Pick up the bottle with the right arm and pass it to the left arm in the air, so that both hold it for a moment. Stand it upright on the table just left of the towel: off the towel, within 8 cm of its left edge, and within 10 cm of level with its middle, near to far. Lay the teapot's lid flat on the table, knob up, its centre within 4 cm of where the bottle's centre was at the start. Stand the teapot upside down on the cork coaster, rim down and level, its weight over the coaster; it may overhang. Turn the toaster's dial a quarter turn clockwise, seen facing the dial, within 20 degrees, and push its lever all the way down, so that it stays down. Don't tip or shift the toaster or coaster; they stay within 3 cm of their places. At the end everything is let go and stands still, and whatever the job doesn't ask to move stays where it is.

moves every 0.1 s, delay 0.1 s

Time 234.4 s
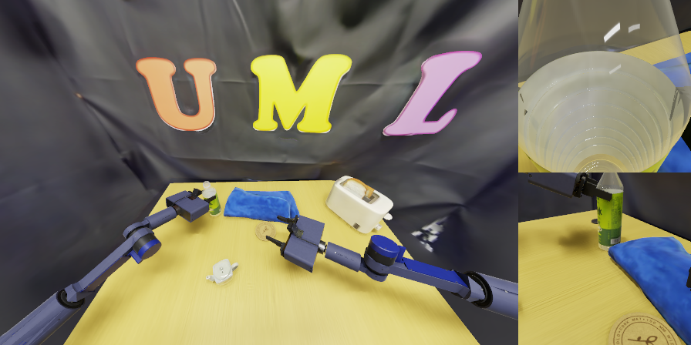C539 R511619320416516551552499585082e653584255 L442626366548534581586500449063e365621233

hold
hold
hold
L500501499500500500519
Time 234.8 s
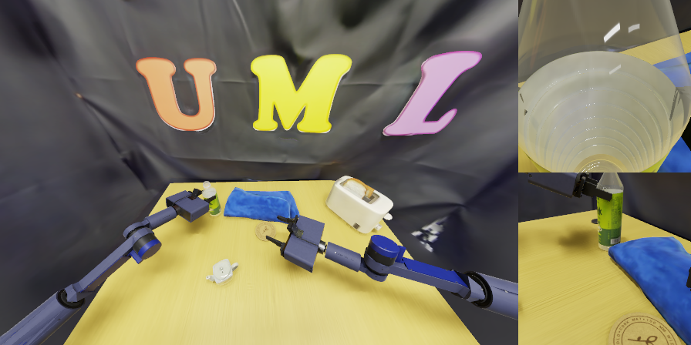C539 R511619320416516551552499585082e653584255 L442626366548534581586500449063e365621233

L500501499500500500519
L500501500500500500511
hold
hold
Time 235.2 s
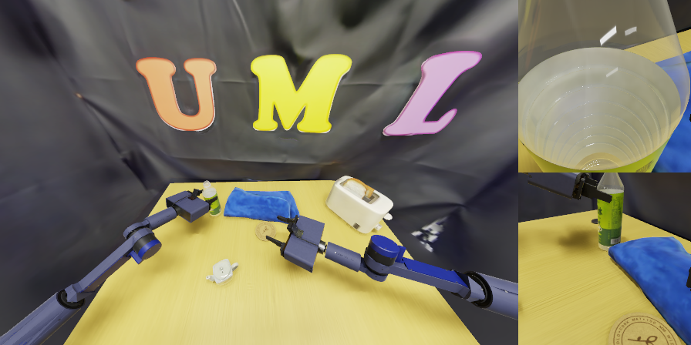C539 R511619320416516551552499585082e653584255 L442627366548534581586500449081e365621233

hold
L497493493
L493487486
L487480478
L483475473
L482472471
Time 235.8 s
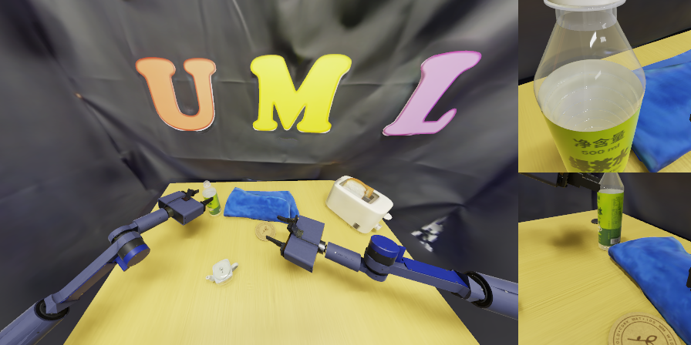C539 R511619320416516551552499585082e653584255 L439619359548534581586500449081e360621228

L482472470
L489485483
L497498497
hold
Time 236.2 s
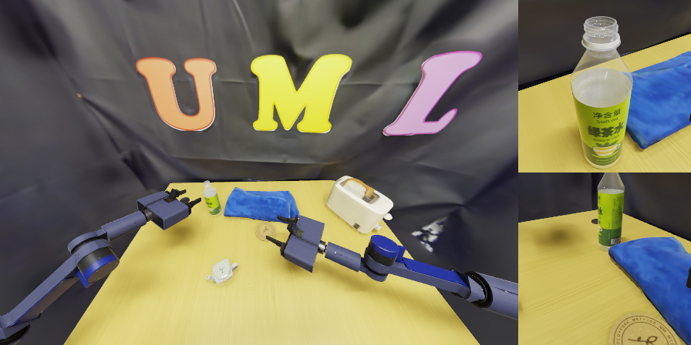C539 R511619320416516551552499585082e653584255 L432610350548534581586501449081e353619223

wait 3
R500501502e499497503
R498500506500501499500e496497505
R495499511500503497500e492500507
R492500515499505498500e488501509
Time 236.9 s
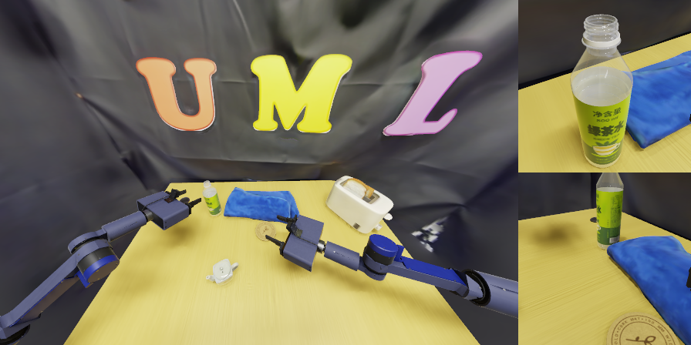C539 R511619321416517552552498585082e653583256 L432610350548534581586500449081e353619223

R490501518499506497500e484500513
R487502519499506494500e480499515
R485504519498506493500e477498516
R483506517497505492500e474497518
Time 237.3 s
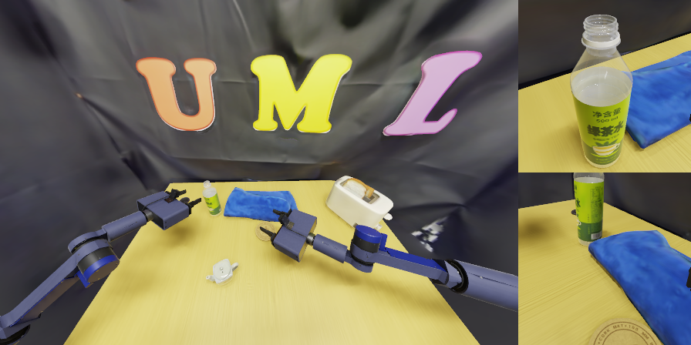C539 R507620329423525559560495580082e645583262 L433610350548534581586500449081e353619223

R481509513495504490500e472496518
R479511507494502488500e469495518
R476512500493500486500e467493518
R475513492492498486500e465491518
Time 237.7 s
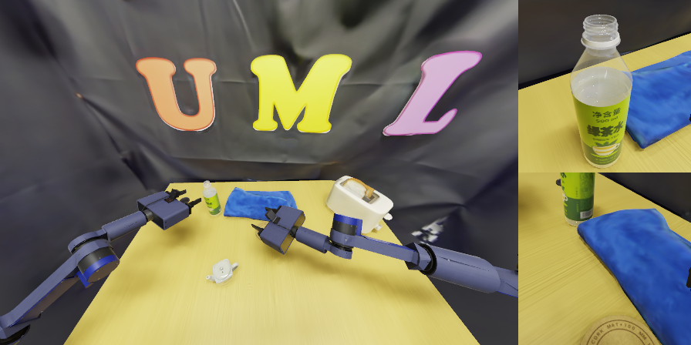C539 R499625334432542560562490577082e633581270 L433611350548534581586500449081e353619223

R474512484492495485500e465490517
R474511477491492484500e465489515
R474509470490490485500e465488513
R476507465490488486500e466487511
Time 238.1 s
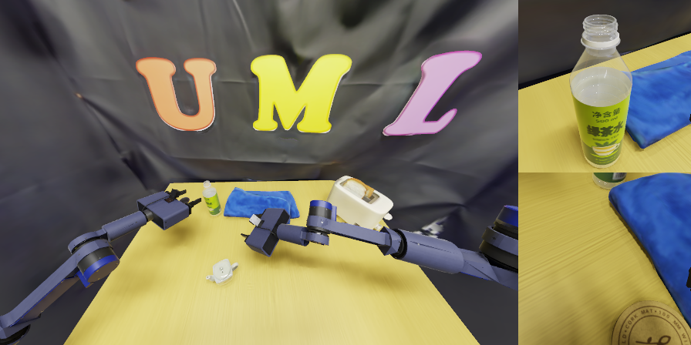C539 R488631327440565547552486584082e618576277 L433611350548534581586500449081e353619223

R477504460490487487500e467487510
R479500458491486488500e469488508
R482498458491485489500e472489506
R485496461492485491500e475489504
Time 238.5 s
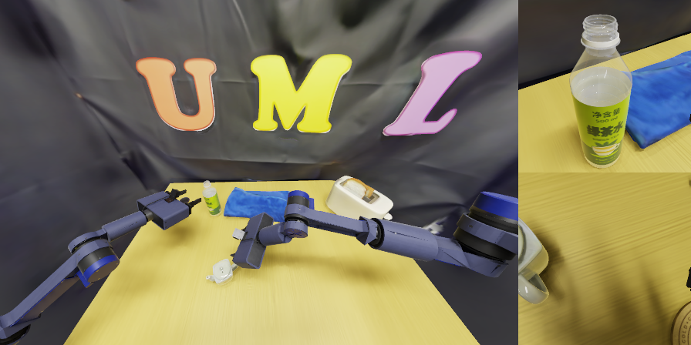C539 R479632310447581525531491595082e605571281 L433611350548534581586500449081e353619223

R489495464493487493500e480490503
R492495470494490495500e484492502
R494496479496492497500e488495501
R497497488498495498500e493497501
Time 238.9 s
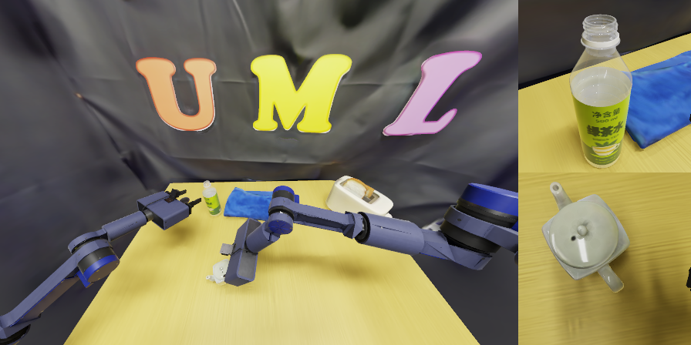C539 R475630296453588507512498599082e596567282 L433611350548534581586500449081e353619223

R499499496e497499500
hold
hold
hold
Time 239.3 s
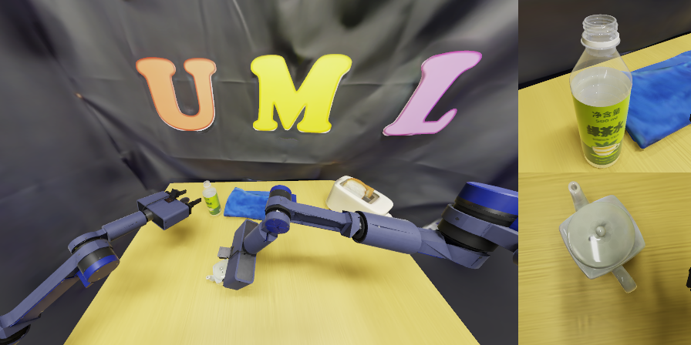C539 R475630294454589505509499600082e595566283 L433611350548534581586500449081e353619223

hold
R495504500500500500481
R491508500500500500481
R492507500500500500491
R492508500500500500478
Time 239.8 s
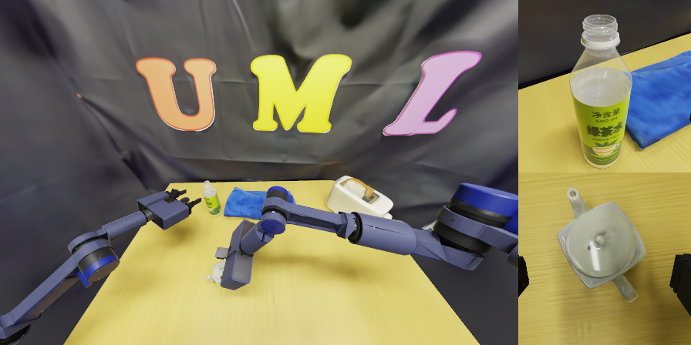C539 R472631294454589505509499600066e592567282 L433611350548534581586500449081e353619223

R490509500500500500479
R491508500499500500490
R492509500499500500483
R492511500500500500484
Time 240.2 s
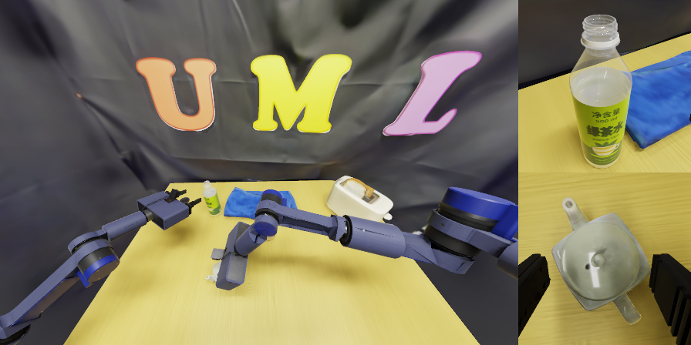C539 R468634294454589505510500600043e589569281 L433611350548534581586500449081e353619223

R493510500500500501492
R494510500500500500492
R494512500500500500493
R496507500500500500471
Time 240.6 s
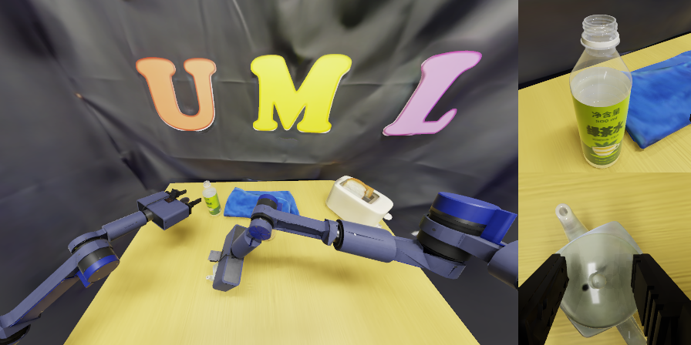C539 R466638295454588505510500600029e586571280 L433611350548534581586500449081e353619223

R500502500500500500473
R500500500500500500487
hold
hold
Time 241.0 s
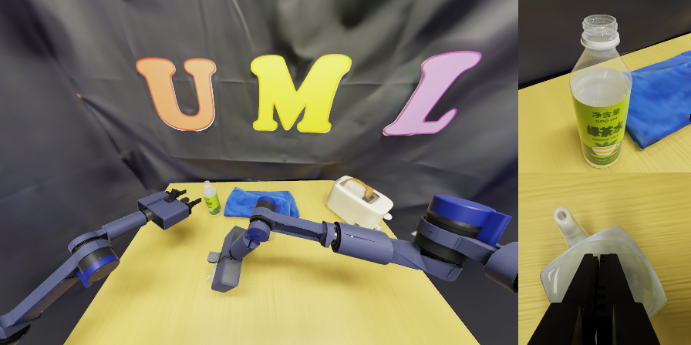C539 R465640294453588505510500600001e585572280 L433611350548534581586500449081e353619223

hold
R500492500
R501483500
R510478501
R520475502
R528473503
